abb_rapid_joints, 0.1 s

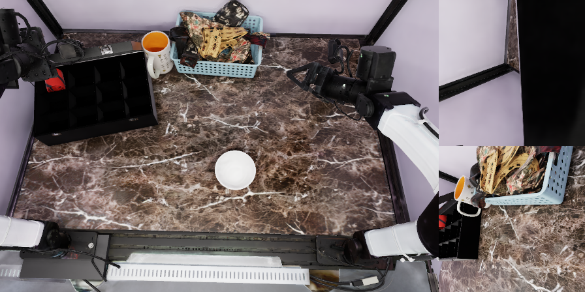R joints 12 92 65 -10 -38 31, 424 -239 202, 54 69 -48, 18 -65 -73, 95. L joints -4 90 84 -36 -13 80, 449 410 261, 73 18 -66, -65 -12 -75, 62. Camera -6 -36 824, 36 1 -93, 3 -100 0
T_ROB_R: MoveAbsJ [11.7,92.3,64.8,-10.5,-37.6,31.1], vmax, fine, tool0;
T_ROB_R: g_MoveTo 95.2;
T_ROB_L: MoveAbsJ [-3.7,89.8,83.9,-36.3,-13.0,80.5], vmax, fine, tool0;
T_ROB_L: g_MoveTo 61.5;

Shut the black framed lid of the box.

T_ROB_L: MoveAbsJ [-5.5,81.2,69.9,-23.2,-16.0,79.1], vmax, fine, tool0;
T_ROB_L: g_MoveTo 61.0;
